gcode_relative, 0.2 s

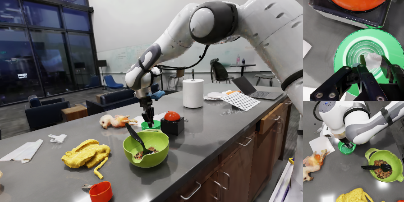R 654 -24 46, -17 -6 -98, -50 86 4, 32. Camera 27 487 397, 74 -62 -25, -66 -75 -8

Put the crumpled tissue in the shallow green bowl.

G91 G1 X-1.0 Y-0.3 Z-5.9 A-0.1 B0.1 C0.1 S0.4
